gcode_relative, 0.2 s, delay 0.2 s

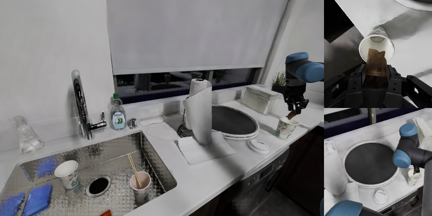R 475 -381 186, -17 -34 -93, 89 -45 0, 38. Camera 149 558 465, 84 -36 -42, -37 -93 4

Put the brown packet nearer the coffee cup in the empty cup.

G91 G1 X-0.8 Y0.8 Z-24.9 A0.0 B0.0 C0.0 S38.0
